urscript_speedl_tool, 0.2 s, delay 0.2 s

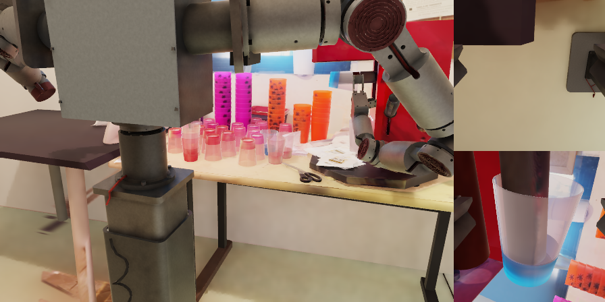R 434 150 1196, 19 -37 91, 16 93 34, 81. L -503 272 1239, -2 100 -3, 94 1 -34, 82. Camera 456, 0 30 95, 100 1 0

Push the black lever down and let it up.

speedl(in_tool([0.028, -0.035, -0.245, -0.12, 0.05, -0.91]), a=5) # right
rq_move(0) # right
speedl(in_tool([0.000, 0.000, 0.000, 0.00, 0.00, 0.00]), a=5) # left
rq_move(2) # left
